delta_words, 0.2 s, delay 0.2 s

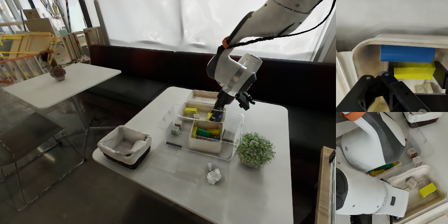R 199 520 701, -37 92 14, -33 1 -94, 59. Camera 542, -4 56 83, 100 7 0

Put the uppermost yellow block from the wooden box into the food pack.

R up 2 near 1 open 12
